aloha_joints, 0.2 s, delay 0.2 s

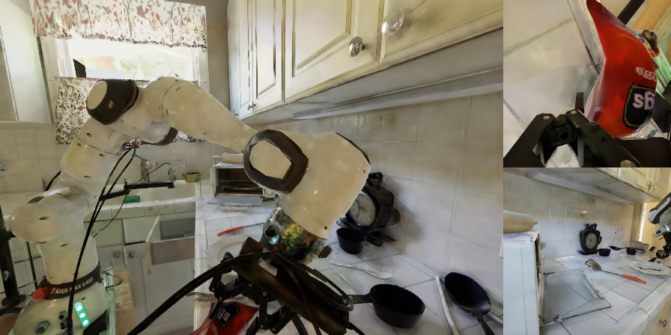R joints -17 32 -46 -93 8 88 -112, 262 -460 59, -43 30 -85, -61 60 52, 64. Camera 130 -728 368, 55 82 -15, 83 -56 -2
[-0.304, 0.563, -0.811, -1.626, 0.139, 1.539, -1.959, 0.73]

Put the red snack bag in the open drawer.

[-0.126, 0.248, -0.862, -1.831, 0.124, 1.610, -1.603, 0.27]
